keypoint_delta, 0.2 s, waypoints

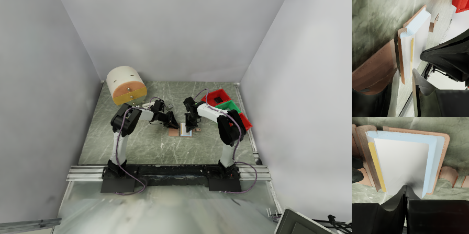R 108 923 463, -18 98 6, 98 19 -2, 0. L 39 929 492, 88 47 -2, 47 -88 0, 14. Camera 956, 3 85 52, 100 -3 0

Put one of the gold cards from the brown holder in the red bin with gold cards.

R496510499504500502504499502 L504501501497504501502496502
